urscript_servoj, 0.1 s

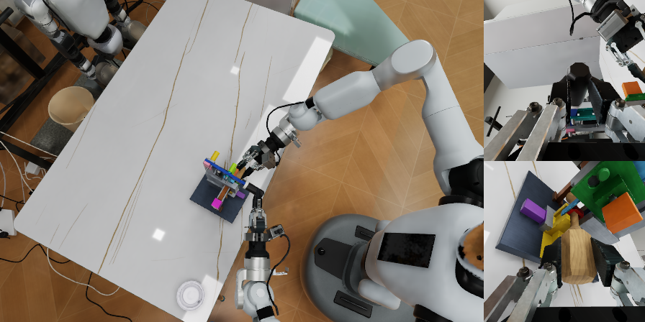R joints -141 -39 75 91 35 29 -1, 581 -55 61, 42 83 -35, 71 -6 71, 34. L joints -14 -26 68 -109 30 -14 -28, 490 6 201, 40 -91 8, 20 0 -98, 23. Camera 450 205 1100, 13 -28 -95, -91 -41 0
servoj([-2.4532, -0.6780, 1.3022, 1.5832, 0.6170, 0.5107, -0.0103]) # right
rq_move(171) # right
servoj([-0.2458, -0.4495, 1.1843, -1.9096, 0.5312, -0.2508, -0.4940]) # left
rq_move(198) # left

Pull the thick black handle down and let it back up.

rq_move(255) # right
servoj([-0.2923, -0.4167, 1.1656, -1.9590, 0.4103, -0.2834, -0.3881]) # left
rq_move(255) # left
